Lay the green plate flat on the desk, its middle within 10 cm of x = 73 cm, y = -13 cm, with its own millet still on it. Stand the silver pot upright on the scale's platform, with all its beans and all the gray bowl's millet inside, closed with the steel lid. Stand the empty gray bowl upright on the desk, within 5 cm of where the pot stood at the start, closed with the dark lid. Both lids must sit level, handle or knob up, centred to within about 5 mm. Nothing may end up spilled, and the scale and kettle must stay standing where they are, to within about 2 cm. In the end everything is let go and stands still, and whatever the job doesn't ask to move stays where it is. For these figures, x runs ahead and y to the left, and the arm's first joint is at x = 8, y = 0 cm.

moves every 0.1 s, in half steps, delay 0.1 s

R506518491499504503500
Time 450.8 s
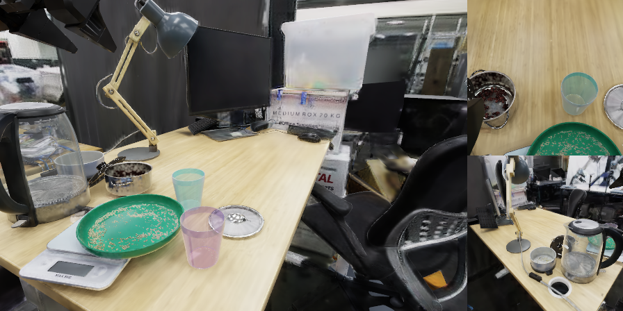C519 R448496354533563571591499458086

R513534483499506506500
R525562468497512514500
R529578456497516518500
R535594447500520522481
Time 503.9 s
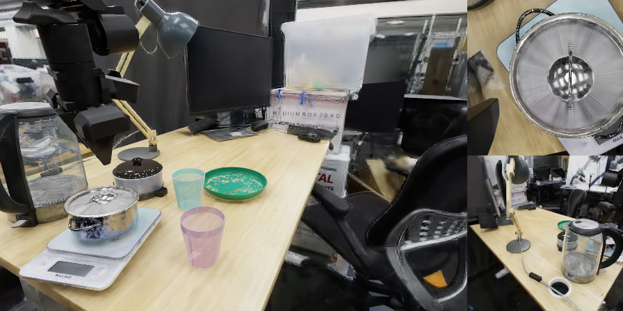C519 R445539350497598521572516432070

hold
hold
hold
hold
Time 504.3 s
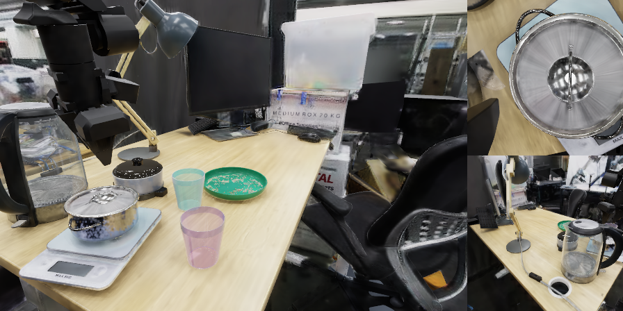C519 R445539350498598521572516432070

hold
hold
hold
hold
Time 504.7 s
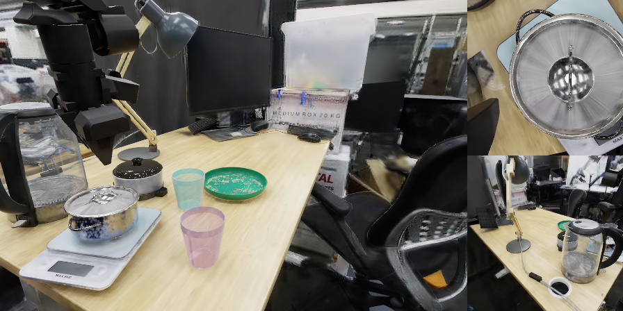C519 R445539350498598521572516432070

hold
hold
hold
hold
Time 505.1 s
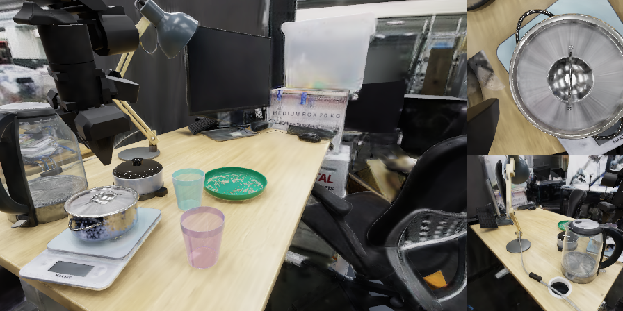C519 R445539350498598521572516432070

done
